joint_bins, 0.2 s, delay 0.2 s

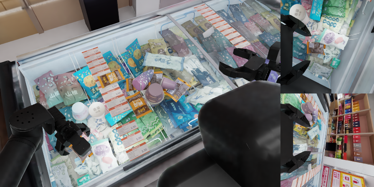R joints 23 -8 -46 -161 -25 63 38, 373 -329 171, 93 26 -26, 27 -96 0, 94. L joints -76 67 -92 -93 -23 -40 -68, 386 333 -70, -4 0 -100, -36 93 2, 94. Camera 55 204 757, 46 -23 -86, -45 -89 0

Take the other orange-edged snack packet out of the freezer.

128 128 128 128 128 128 128 255 132 120 126 144 120 121 141 237
